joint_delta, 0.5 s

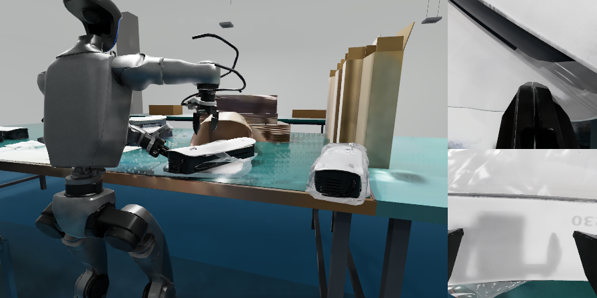R joints -56 -80 38 -18 15 58 74, 260 -226 131, 10 13 -99, 93 -36 5, 82. L joints -29 9 -58 -17 -20 48 7, 182 -156 41, 32 -82 -48, -93 -38 1, 0. Camera -564 -562 222, 94 30 -18, 31 -95 1

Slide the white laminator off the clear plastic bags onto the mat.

R312708760488338759529500 L504501488542513450494500
